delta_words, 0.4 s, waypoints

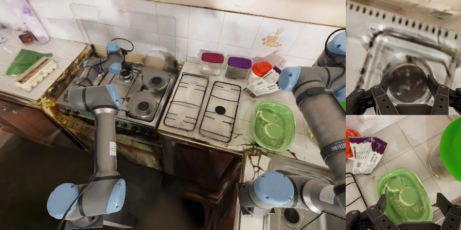R 573 640 548, 26 94 24, 69 0 -72, 87. L -391 1028 1078, 0 97 26, 100 0 -2, 70. Camera 956, -2 83 55, 100 2 0

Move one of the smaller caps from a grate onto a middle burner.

R right 0 tipaway 0 open 1 L right 0 tipaway 0 close 10
